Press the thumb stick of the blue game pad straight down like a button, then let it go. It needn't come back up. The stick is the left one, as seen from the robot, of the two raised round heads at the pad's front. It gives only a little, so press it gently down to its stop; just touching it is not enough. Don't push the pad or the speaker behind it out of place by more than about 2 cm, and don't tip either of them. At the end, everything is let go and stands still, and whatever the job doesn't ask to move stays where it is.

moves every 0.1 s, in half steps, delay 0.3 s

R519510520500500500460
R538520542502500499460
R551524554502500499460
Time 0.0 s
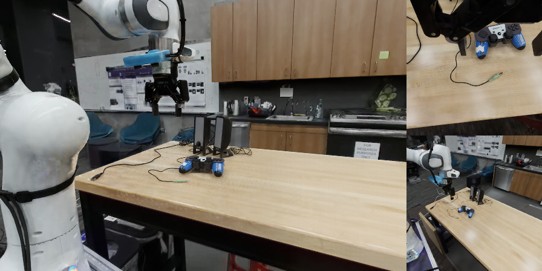C512 R470524424498600495416501554089e407437329

R561534563500500500460
R569540566500500500460
R568540561500500500460
R566550559500498500460
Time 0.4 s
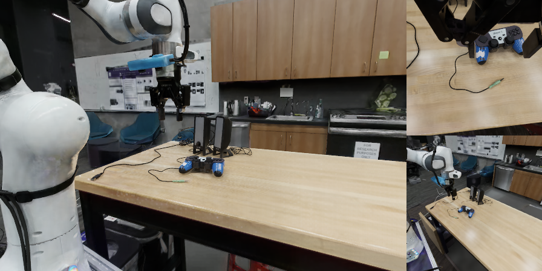C512 R473526429499600497416501555064e409436332

R565558556500498500460
R558556550500498500468
R550562542500498500477
R542562533501498498486
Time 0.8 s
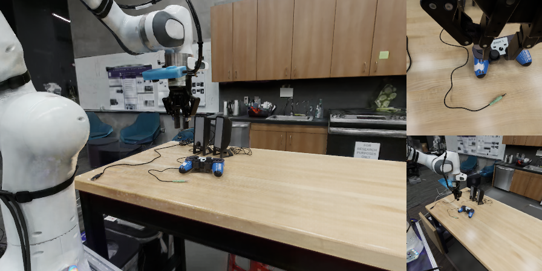C512 R480533437499600498417500555028e417433343

R534558526501496498495
R530550519
R523534513
R521528508
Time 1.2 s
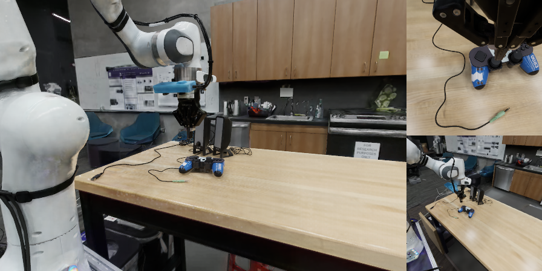C512 R486543443499600499417500556000e423433352

R517522505
R517520505502498499500
R516520503
R515520500
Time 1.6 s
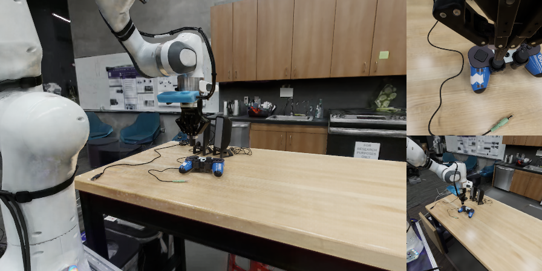C512 R488549445499600499417500555000e426433357

R511522499
R509522498
R507516496
R506512495
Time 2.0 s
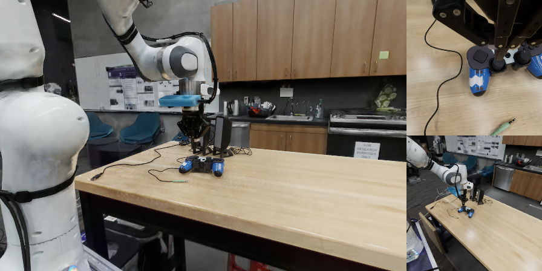C512 R489552446499600499417500555000e428433359

R506506493
R506504493
R506502493
R506502493
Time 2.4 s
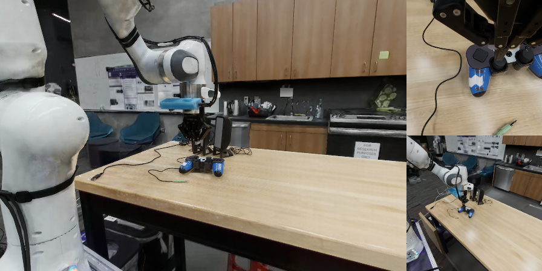C512 R489554446499600499417500555000e429433360

R504502495
R501500496
hold
hold
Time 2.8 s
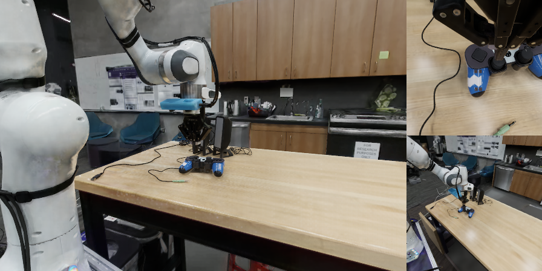C512 R490554446499600499416500555000e429433360

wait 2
R500502500
R502508499
R502512499
R502518499
R502520501
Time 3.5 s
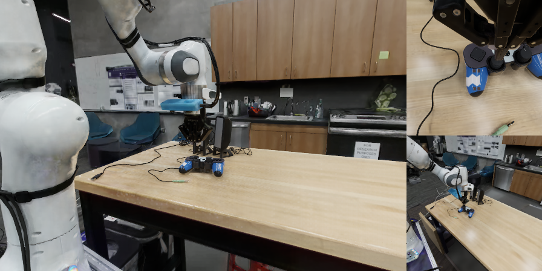C512 R490555445500600499416500554000e429433360

R502522501
R503522503
R503524503
R503524503
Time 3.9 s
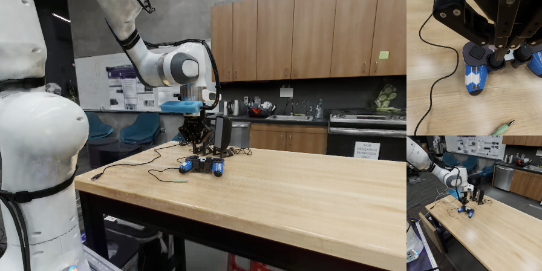C512 R490556445500600500416500554000e429433360

R503524503
R503526503
R503530503
R503534503
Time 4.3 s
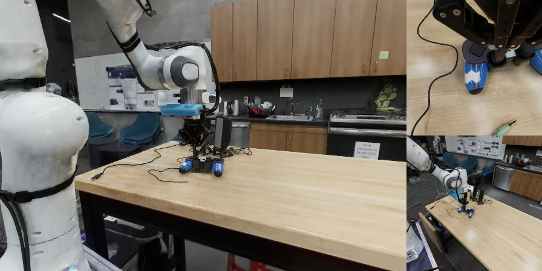C512 R490558445500600500416500554000e430434361

R500500500500500500500
hold
hold
hold
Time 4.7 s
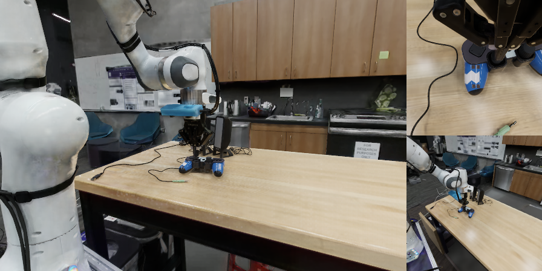C512 R490558445500600500416500554000e429433361

R500466500
R500430500
R497388495500500500540
R493354490499500502540
R493380490498500501540
R495420490498500501540
R496464493498500501540
R499492496495500503540
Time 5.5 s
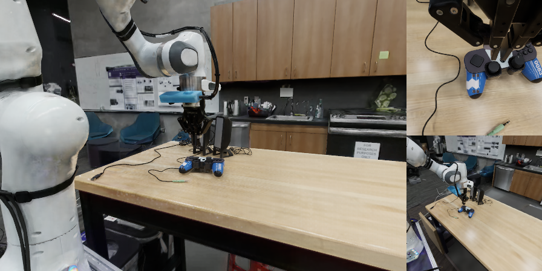C512 R490545445501600501416500554015e426433356

R499502498495500503540
R501502498495500503540
R502500501495500503536
R503498503498500501527
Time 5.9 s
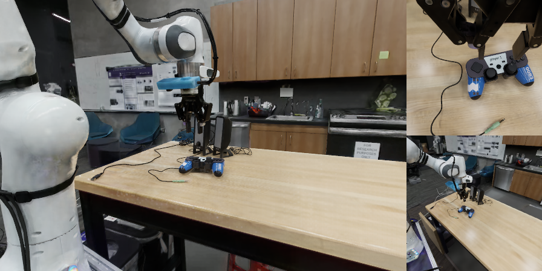C512 R489538444501600502416500554049e423433351

R505498504498500499518
R505498504500500500510
R504498501
hold
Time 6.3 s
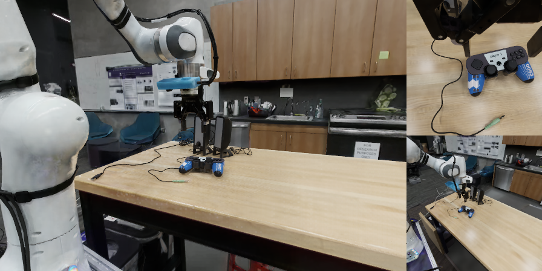C512 R489538444500600501416500554083e423433351

hold
hold
hold
hold
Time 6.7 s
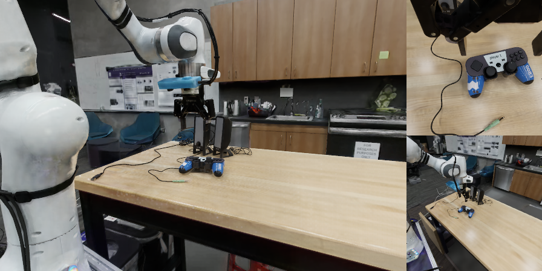C512 R489538444500600501416500554088e423433352

hold
hold
hold
hold
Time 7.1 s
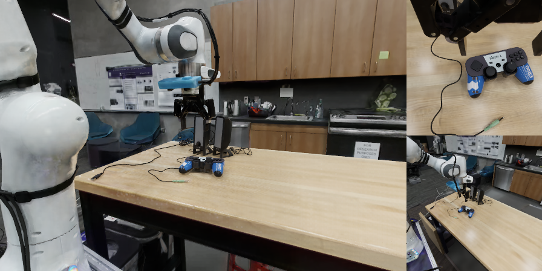C512 R490538444500600501416500554088e423433352

hold
hold
hold
hold
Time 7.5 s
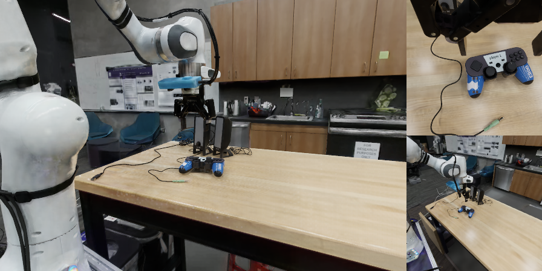C512 R490538444500600501416500554088e423433352

hold
hold
hold
hold
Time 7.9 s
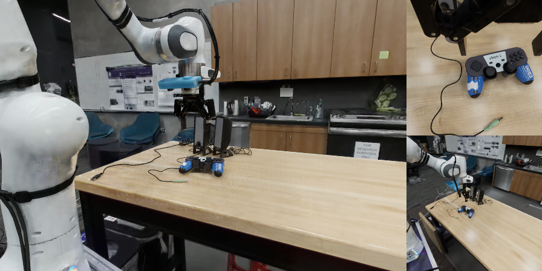C512 R490538444500600501416500554088e423433352

done
